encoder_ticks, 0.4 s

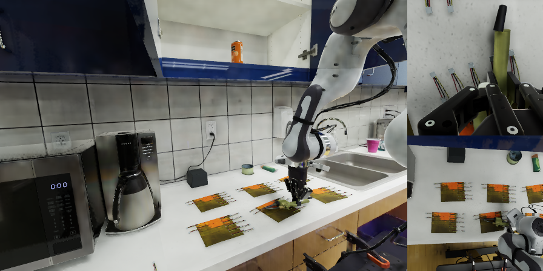R joints -28 18 7 -148 -11 166 -91, 414 -138 21, 0 0 -100, -98 19 0, 18. Camera -46 487 424, 91 -39 -13, -40 -91 -5
1729,2257,2133,365,1919,3936,1016,18

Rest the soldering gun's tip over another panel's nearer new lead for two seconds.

1722,2198,2164,349,1947,3893,1013,0
